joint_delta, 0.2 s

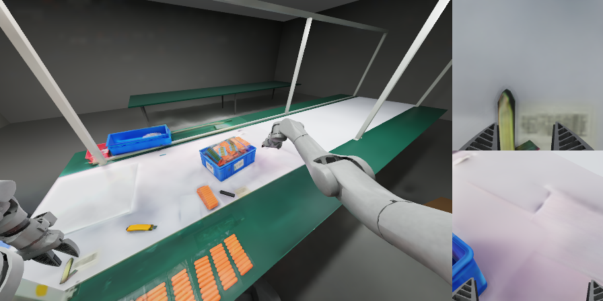R joints 4 -10 -18 -50 44 -51 -33, 847 -267 223, 69 -16 -71, -23 -97 1, 99. L joints -48 75 163 -45 -114 50 -26, 238 708 57, -4 -2 -100, 54 -84 0, 49. Base. Camera 54 24 733, 83 3 -56, 2 -100 -2

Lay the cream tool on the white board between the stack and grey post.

R500500500500500500500501 L537493494516491487483499 B500500500
